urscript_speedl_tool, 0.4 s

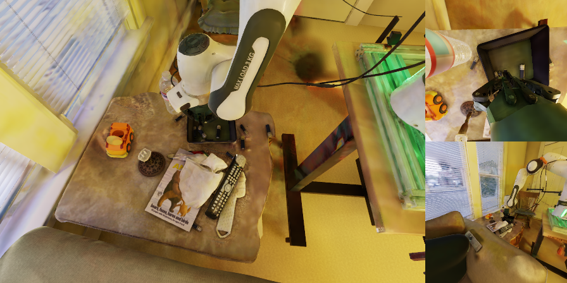R -40 669 417, 0 100 4, 97 1 -24, 9. Camera 721, 0 89 45, 100 0 0

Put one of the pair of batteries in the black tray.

speedl(in_tool([-0.005, -0.011, 0.018, 0.00, 0.00, -0.01]), a=5)
rq_move(255)
